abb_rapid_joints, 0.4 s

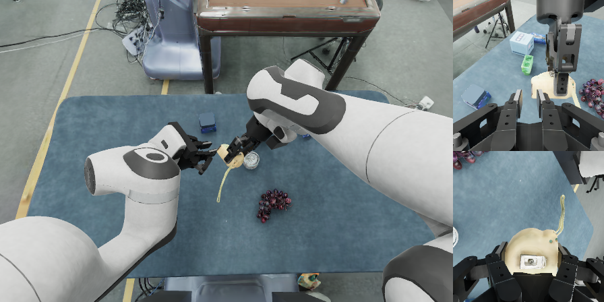R joints -1 18 16 -115 35 112 93, 484 2 189, -37 52 -77, -46 61 64, 61. L joints -36 -12 20 -150 -91 157 76, 486 81 239, 47 -60 -65, -80 -60 -3, 21. Camera 193 28 871, 41 0 -91, 1 -100 0
T_ROB_R: MoveAbsJ [-0.8,17.7,15.7,-115.2,34.8,112.0,93.4], vmax, fine, tool0;
T_ROB_R: g_MoveTo 60.7;
T_ROB_L: MoveAbsJ [-36.3,-12.2,20.3,-149.7,-91.5,157.1,76.5], vmax, fine, tool0;
T_ROB_L: g_MoveTo 20.6;

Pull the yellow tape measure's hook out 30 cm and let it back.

T_ROB_R: MoveAbsJ [-0.8,17.5,15.7,-115.2,35.4,111.9,93.1], vmax, fine, tool0;
T_ROB_R: g_MoveTo 20.7;
T_ROB_L: MoveAbsJ [-36.1,-13.0,20.4,-150.3,-91.8,157.2,77.0], vmax, fine, tool0;
T_ROB_L: g_MoveTo 20.7;
